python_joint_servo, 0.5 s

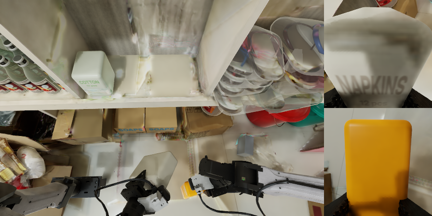R joints 75 63 23 -35 -20 -24, -9 -174 343, -27 32 -91, 95 23 -21, 42. L joints -109 92 67 -58 -52 -42, 31 46 480, 72 -33 -61, -67 -54 -50, 53. Camera 51 6 1038, 40 -2 -92, -3 -100 1
right.servo_j([1.316, 1.103, 0.409, -0.613, -0.357, -0.414])
right.gripper.move(0.042)
left.servo_j([-1.900, 1.605, 1.162, -1.011, -0.904, -0.741])
left.gripper.move(0.053)

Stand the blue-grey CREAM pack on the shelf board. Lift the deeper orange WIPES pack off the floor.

right.servo_j([1.012, 1.003, 0.584, -0.870, -0.499, -0.517])
right.gripper.move(0.000)
left.servo_j([-1.766, 1.499, 1.271, -0.977, -1.171, -0.804])
left.gripper.move(0.012)
